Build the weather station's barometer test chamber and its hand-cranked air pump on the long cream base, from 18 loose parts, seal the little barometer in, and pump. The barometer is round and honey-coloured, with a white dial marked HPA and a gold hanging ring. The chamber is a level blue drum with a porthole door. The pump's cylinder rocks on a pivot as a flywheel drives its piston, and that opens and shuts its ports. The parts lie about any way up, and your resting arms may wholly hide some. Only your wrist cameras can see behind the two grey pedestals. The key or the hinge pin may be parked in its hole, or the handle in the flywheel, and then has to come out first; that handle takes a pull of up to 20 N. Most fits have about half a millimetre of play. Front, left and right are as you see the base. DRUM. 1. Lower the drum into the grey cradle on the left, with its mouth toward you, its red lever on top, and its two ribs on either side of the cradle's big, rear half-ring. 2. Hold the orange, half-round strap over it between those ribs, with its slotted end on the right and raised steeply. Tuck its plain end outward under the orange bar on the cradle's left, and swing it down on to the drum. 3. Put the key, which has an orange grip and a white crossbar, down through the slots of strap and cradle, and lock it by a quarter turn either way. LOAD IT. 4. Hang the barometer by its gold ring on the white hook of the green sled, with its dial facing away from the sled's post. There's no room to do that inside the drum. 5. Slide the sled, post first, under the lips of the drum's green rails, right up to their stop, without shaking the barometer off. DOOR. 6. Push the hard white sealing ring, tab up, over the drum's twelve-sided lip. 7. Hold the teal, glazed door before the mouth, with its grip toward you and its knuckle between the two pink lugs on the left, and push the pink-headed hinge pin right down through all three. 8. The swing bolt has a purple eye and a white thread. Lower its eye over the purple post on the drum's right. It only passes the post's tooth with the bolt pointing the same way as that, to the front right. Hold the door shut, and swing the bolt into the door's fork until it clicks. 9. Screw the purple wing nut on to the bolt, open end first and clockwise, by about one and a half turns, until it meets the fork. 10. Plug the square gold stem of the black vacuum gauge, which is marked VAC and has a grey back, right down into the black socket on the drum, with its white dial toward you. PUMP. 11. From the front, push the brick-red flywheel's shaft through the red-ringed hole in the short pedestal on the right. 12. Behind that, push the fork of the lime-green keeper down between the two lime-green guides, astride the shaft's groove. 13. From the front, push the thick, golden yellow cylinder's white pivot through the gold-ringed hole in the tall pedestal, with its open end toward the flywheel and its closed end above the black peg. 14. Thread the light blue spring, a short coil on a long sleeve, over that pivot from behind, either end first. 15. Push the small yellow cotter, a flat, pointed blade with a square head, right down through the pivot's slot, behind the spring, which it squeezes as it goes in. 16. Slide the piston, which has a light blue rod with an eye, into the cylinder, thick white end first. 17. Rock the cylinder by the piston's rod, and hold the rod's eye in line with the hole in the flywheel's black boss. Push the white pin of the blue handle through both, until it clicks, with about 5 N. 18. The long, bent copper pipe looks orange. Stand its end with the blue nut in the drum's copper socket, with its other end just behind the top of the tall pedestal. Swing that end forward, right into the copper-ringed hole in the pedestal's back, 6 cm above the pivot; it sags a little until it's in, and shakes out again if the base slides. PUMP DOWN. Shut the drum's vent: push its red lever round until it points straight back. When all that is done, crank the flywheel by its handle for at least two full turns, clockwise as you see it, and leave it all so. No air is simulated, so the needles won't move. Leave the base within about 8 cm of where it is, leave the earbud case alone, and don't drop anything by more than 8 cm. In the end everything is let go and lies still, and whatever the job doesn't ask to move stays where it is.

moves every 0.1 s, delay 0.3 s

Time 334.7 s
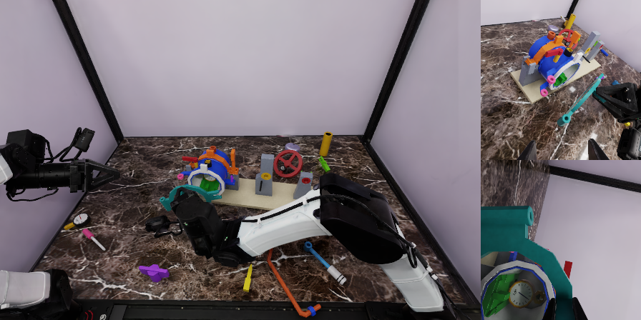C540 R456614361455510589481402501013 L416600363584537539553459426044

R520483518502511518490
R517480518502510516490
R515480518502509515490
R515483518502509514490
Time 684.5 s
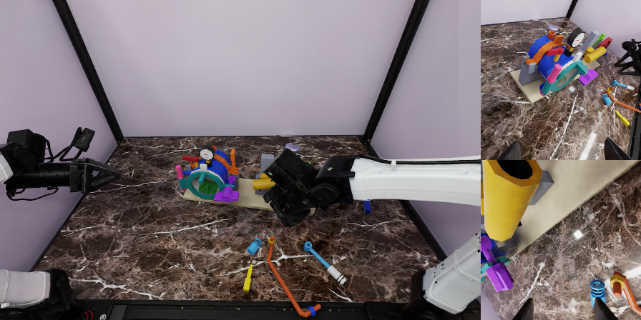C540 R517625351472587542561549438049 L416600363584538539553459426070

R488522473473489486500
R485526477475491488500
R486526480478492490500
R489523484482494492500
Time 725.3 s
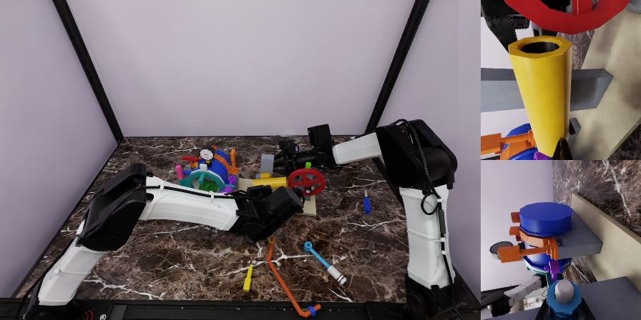C540 R517627398403524502524597499023 L511629375503539592517590461000

R500501497 L500496506501499496500
R500501498 L500496506501499496500
R500501498 L500497506501499496500
R500501498 L500496506501499496500
R500501498 L500496506501499496500
L500496506501498496500
L500496506501498496500
L500496506501499496500
L500497506501498496500
L500497506501498496500
R500500498 L499497506501498495500
R498500497 L500496506501498496500
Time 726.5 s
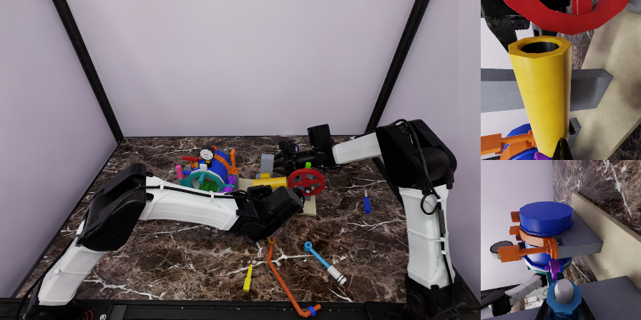C540 R517627398403523501523597498023 L511629375503539592517590461000

R498501496 L500497506501498496500
R499501495 L500497506501498496500
R500501496 L500496506501498495500
R500501496 L500496506501498495500
R500501496 L500496506501498495500
R500501496 L500497506501498496500
R500501496 L500496506501498495500
R500501496 L500496506501498495500
R500501496 L499497506501498495500
R500501496 L500497506501498495500
R500501496 L500497506501498495500
R500501496 L499497506501498495500
R500501496 L500496506501498495500
R500501496 L500497506501498495500
R500501496 L500497506501498495500
R500501498 L500497506501498496500
R500501500 L500497506501498495500
R500501500500500500526 L500497506501498495500
R500501500500500500526 L500497506501498495500
R500501500500500500524 L500496506501499495500
R500502509503505498500 L499496506501498496500
R500503513505507496500 L499497506501498496500
R500503513505506496500 L499497506501498496500
R501503513505506496500 L499496506501498496500
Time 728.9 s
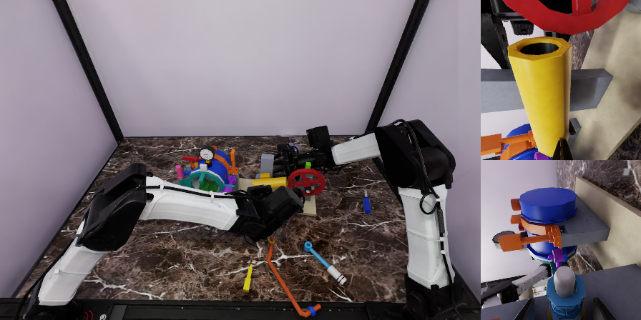C540 R517627394402520495520598495047 L511629375503539592517590461000

R505502512504506497500 L499496506501498496500
R509501510503505497500 L499496506501498496500
R511500508502504497500 L499496506501498496500
R513499507502504498500 L499496506501498496500
R515498507502504498500 L499496506501498495500
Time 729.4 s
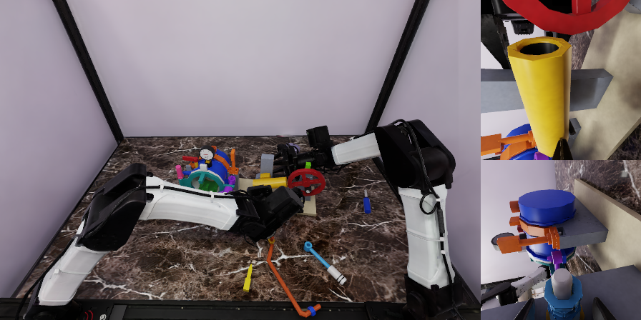C540 R517627395402521496521598494047 L511629375503539592517590461000

R518497507501504498500 L499497506501498496500
R521497507501504498500 L499497506501498496500
R524496507501504498500 L500497506501498496500
R527495508501505498500 L499497506501498496500
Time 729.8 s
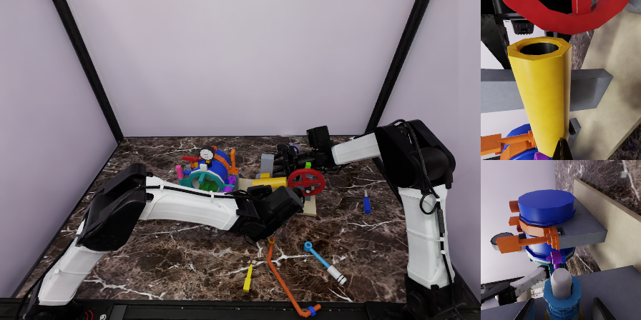C540 R517627395402521496521598496047 L511629375503539592517590461000

R529493509501505498500 L499496506501498496500
R530493509501505498500 L499497506501498495500
R532492510502505498500 L499496506501498495500
R535491511502505498500 L499497506501498496500
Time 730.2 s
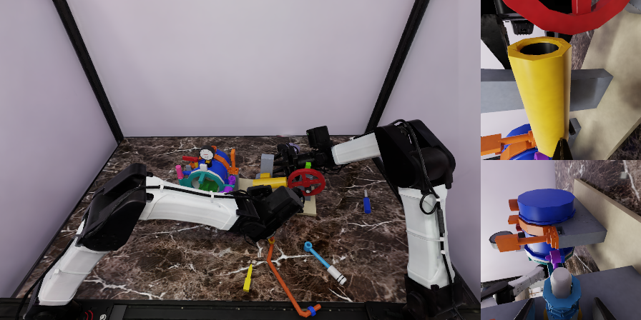C540 R517627395402521496522598497047 L511629375503539592517590461000

R535490511502505499500 L499497506501498496500
R535490510502505499500 L499496506501498495500
R535489510501505500500 L499496506501498495500
R535489510501505500500 L499497506501498496500
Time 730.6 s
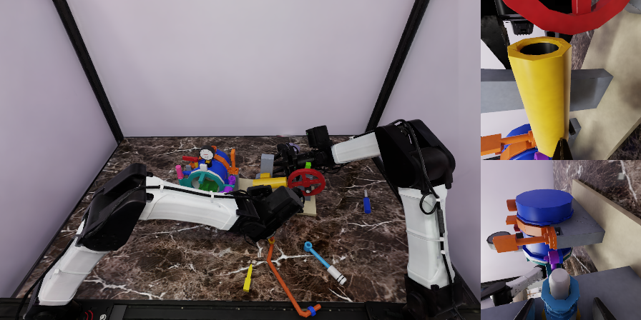C540 R517628395403523496523597498047 L511629375503539592517590461000

R535489510501505500500 L499497506501498496500
R535489510501505500500 L500496506501498495500
R535489510501505500500 L499496506501498495500
R535489510501505500500 L500496506501498496500
R535489510501505500500 L499497506501498496500
R535489510501505500500 L499497506501498495500
R535489510501505500500 L499497506501498495500
R535489510501505500500 L499497506501498495500
R535489510501505500500 L499497506501498496500
R535489510501505500500 L499497506501498495500
R500500500500500500500 L499497506501498495500
L499497506501498495500
R498501500 L499497506501498496500
L499497506501498496500
R500502502 L499496506501498495500
R501502505499501500500 L499496506501498495500
R501502507 L499497506501498495500
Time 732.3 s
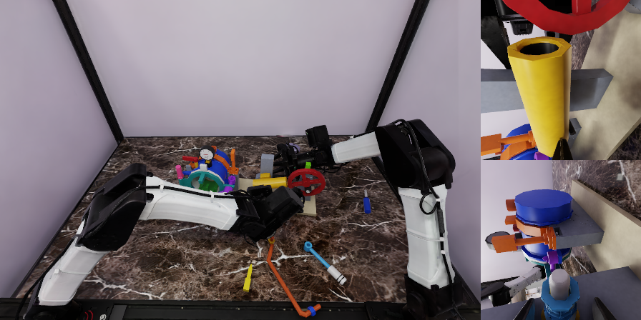C540 R517628395403523496524597498047 L511629375503539592517590461000

R501502508 L499497506501498496500
R501499510 L499497506501498496500
R501495512 L499497506501498495500
R502493513 L499497506501498495500
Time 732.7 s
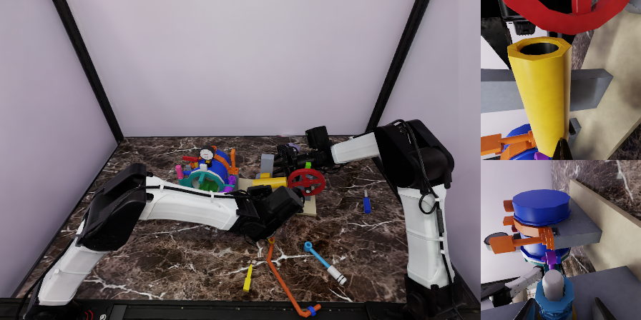C540 R517630395403524496524597496047 L511629375503539592517590461000

R503493513 L499497506501498495500
R504495511 L499497506501498496500
R504495511 L499497506501498496500
R504495511 L499496506501498495500
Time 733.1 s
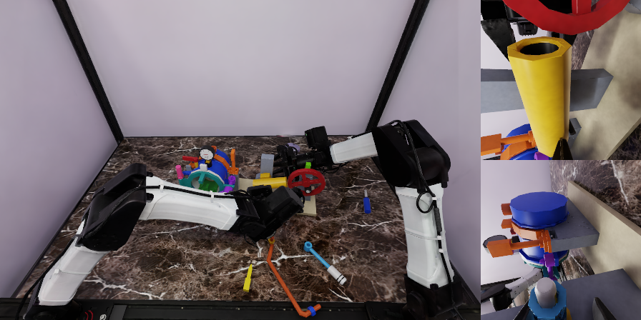C540 R517630396403524496524597495047 L511629375503539592517590461000

R504494511 L499496506501498495500
R504494511 L499497506501498496500
R504494510 L499497506501498495500
R504495511 L499496506501498495500
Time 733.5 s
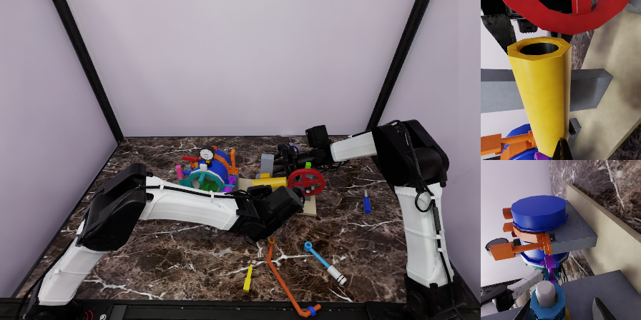C540 R518630398403524496524597494047 L511629375503539592517590461000

R504495510 L499496506501498495500
R506495509502500500500 L499496506501498495500
R507494508 L499497506501498496500
R508493507 L499497506501498495500
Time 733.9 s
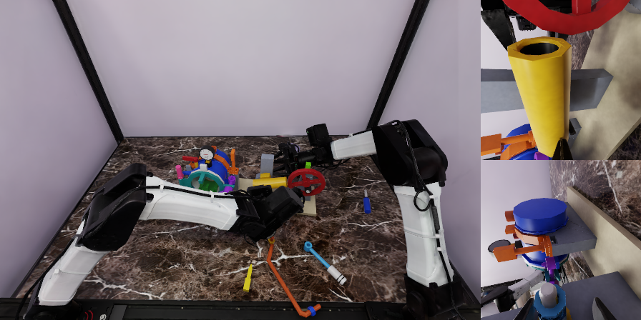C540 R519629400403524496524597494047 L511629375503539592517590461000

R508493507503499500500 L499497506501498496500
R508494506503499500500 L499497506501498496500
R508494506503499501500 L499496506501498495500
R508495505503499501500 L499496506501498495500
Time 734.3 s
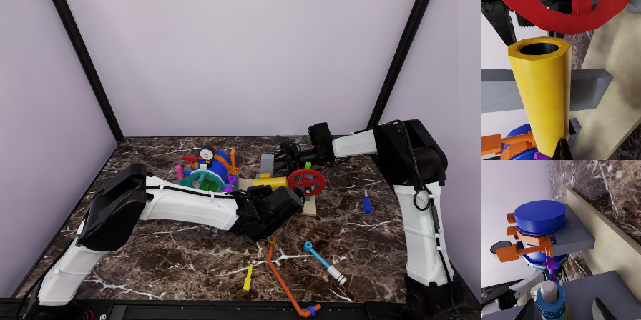C540 R521629401403524496524597493047 L511629375503539592517590461000

R508494505 L499497506501498496500
R507494506503500500500 L499497506501498495500
R507493506503500500500 L499497506501498495500
R507493506503500500500 L499497506501498496500
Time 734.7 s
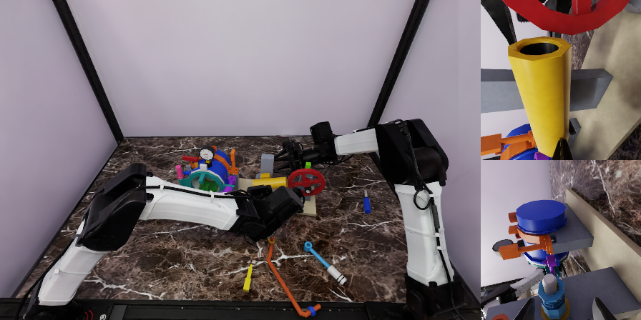C540 R523629401403524495524597493047 L511629375503539592517590461000

R508492507503500501500 L499497506501498496500
R508492508504500501500 L499497506501498495500
R508492508505499501500 L499496506501498496500
R508493508505499501500 L499496506501498495500
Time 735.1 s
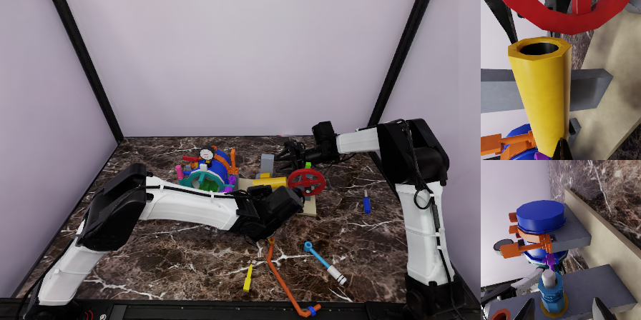C540 R525628402403524496524597493047 L511629375503539592517590461000

R508493508505499501500 L499497506501498495500
R506494505504500501500 L499497506501498495500
R504495504504500500500 L499497506501498495500
R502495503504499500500 L499496506501498495500
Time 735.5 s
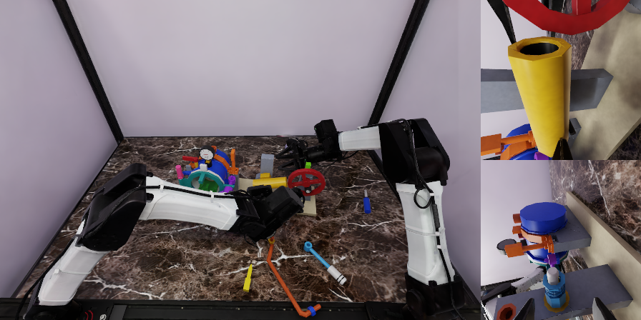C540 R527627403403524496524597495047 L511629375503539592517590461000

R501494503504499501500 L499496506501498495500
R501494504503499501500 L499497506501498496500
R501494504503500501500 L499497506501498495500
R501495504 L499497506501498495500
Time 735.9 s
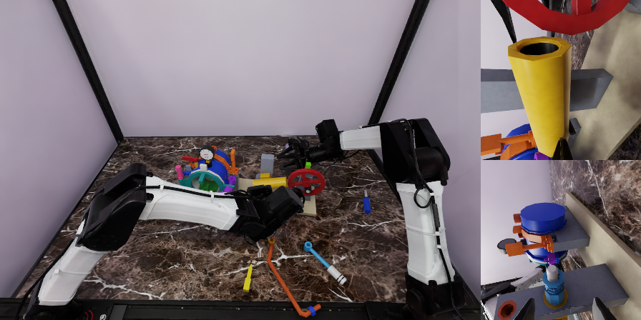C540 R528628403403524496524597495047 L511629375503539592517590461000

R501497502 L499497506501498495500
R501497502 L499496506501498495500
R500498502 L499496506501498495500
R500498501 L500496506501498495500
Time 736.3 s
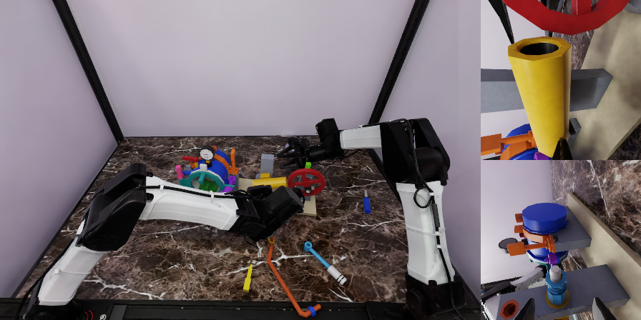C540 R528627404403524496524597497047 L511629375503539592517590461000

L499497506501498496500
L499496506501498495500
L499498504501499497500
L498500503500499499500
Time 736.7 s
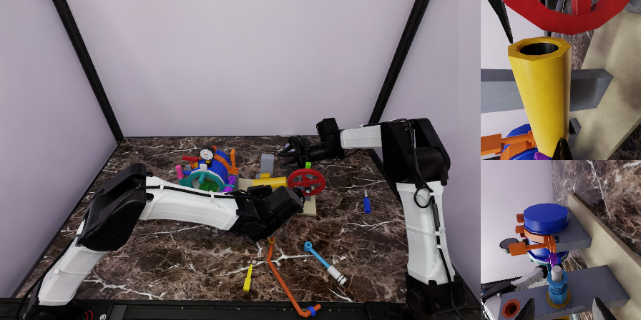C540 R528626404403523497524597497047 L511629375503539592517590461000

L499501501500500500500
L500502498499501501500
L499502493
L498501490500500501500
L498501487
L498501487
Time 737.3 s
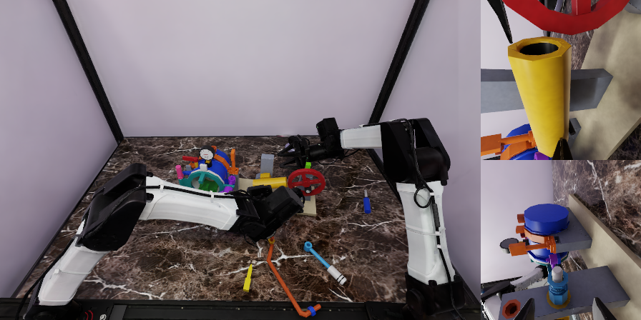C540 R528626404403523497523597498047 L511629375503540592517590461000

L497501485
L497501482
L497502479500500501500
L497502476
L497502476
L495502479
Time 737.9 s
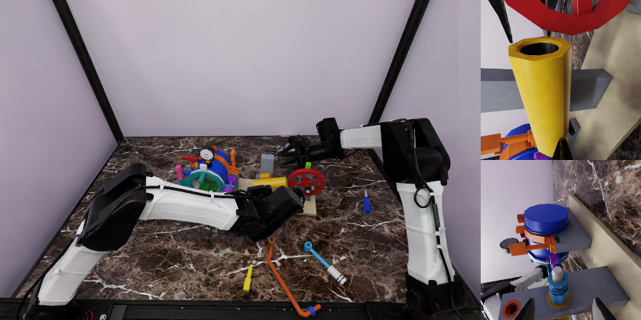C540 R528626404403523497523597498047 L511629375504540592519590461000

L495501479500501503500
L496501479500501504500
L496501479500501504500
L496501479500501504500
